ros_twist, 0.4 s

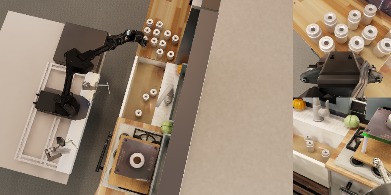R 252 409 49, 46 45 -77, 70 -71 0, 34. Camera 399 -114 1241, -5 20 -98, 97 24 0

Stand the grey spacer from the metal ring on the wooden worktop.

twist: {linear: {x: 0.000, y: 0.001, z: 0.000}, angular: {x: 0.00, y: 0.01, z: 0.00}}
gripper: {position: 0.048}
